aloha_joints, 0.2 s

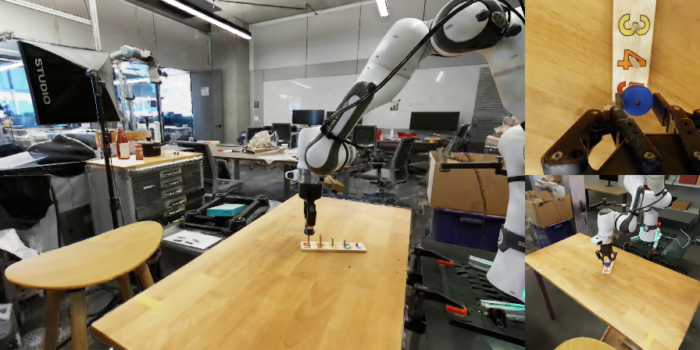R joints 18 24 -17 -127 14 150 -38, 545 -1 71, -1 0 -100, -46 89 1, 37. Camera 244 809 445, 50 -84 -21, -86 -51 0
[0.317, 0.416, -0.302, -2.222, 0.249, 2.614, -0.655, 0.44]

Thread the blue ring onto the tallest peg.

[0.311, 0.436, -0.296, -2.213, 0.256, 2.625, -0.662, 0.00]
